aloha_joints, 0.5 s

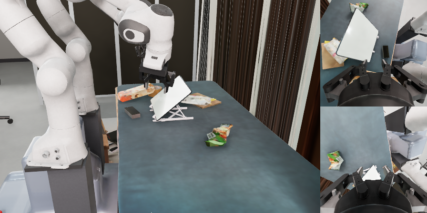R joints 3 -30 -8 -155 24 120 49, 353 -200 255, -2 42 -91, -93 32 17, 67. L joints 0 -29 15 -154 -18 120 49, 357 267 255, 1 -39 -92, -95 -29 11, 48. Camera 249 -1242 591, 11 92 -37, 99 -12 -1
[-0.002, -0.503, 0.267, -2.680, -0.307, 2.091, 0.856, 0.56, 0.054, -0.524, -0.145, -2.711, 0.414, 2.100, 0.849, 0.79]

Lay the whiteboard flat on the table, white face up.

[-0.023, -0.070, 0.479, -2.513, -0.742, 2.032, 1.103, 0.56, 0.203, -0.296, -0.250, -2.738, 0.964, 2.268, 0.739, 0.56]
